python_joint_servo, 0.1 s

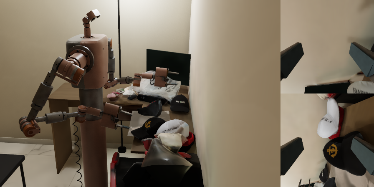R joints 63 -76 -128 -114 96 -42 -13, 292 -241 136, 98 -3 -22, -22 -12 -97, 78. L joints -87 -73 133 -121 60 50 26, 569 305 238, 100 -1 -7, -7 1 -100, 78. Camera 528 -1772 873, -10 93 -34, 99 11 0
right.servo_j([1.091, -1.328, -2.234, -1.995, 1.676, -0.737, -0.228])
right.gripper.move(0.078)
left.servo_j([-1.514, -1.276, 2.318, -2.108, 1.043, 0.881, 0.447])
left.gripper.move(0.078)

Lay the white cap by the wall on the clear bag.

right.servo_j([1.198, -1.353, -2.161, -1.945, 1.872, -0.700, -0.332])
